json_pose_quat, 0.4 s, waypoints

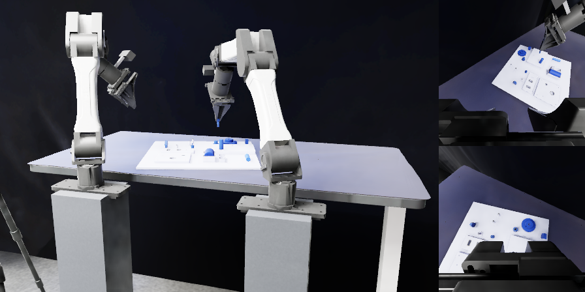R 465 30 126, 53 31 -79, 51 -86 0, 9. L 388 334 171, 52 -55 -65, -71 -70 2, 74. Camera -881 -338 343, 94 25 -22, 26 -97 0
{"right": {"position": [0.465, 0.030, 0.126], "rotation": [0.087, -0.912, -0.248, -0.315], "gripper": 0.009}, "left": {"position": [0.388, 0.334, 0.171], "rotation": [0.169, 0.839, -0.348, 0.382], "gripper": 0.074}}

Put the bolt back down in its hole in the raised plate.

{"right": {"position": [0.497, -0.010, 0.109], "rotation": [0.060, -0.939, -0.208, -0.266], "gripper": 0.000}}
